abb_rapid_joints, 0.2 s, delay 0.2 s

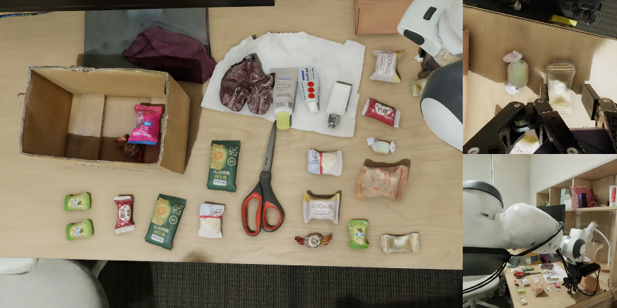R joints -53 75 65 -80 -67 110 -72, 697 -119 17, -3 2 -100, -100 -4 3, 41. Camera 469 132 868, 19 12 -97, -14 -98 -15
MoveAbsJ [-53.0,74.7,64.9,-80.0,-66.9,110.1,-72.3], vmax, fine, tool0;
g_MoveTo 41.2;

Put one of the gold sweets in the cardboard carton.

MoveAbsJ [-52.5,74.6,64.0,-80.1,-68.4,111.7,-70.4], vmax, fine, tool0;
g_MoveTo 41.9;
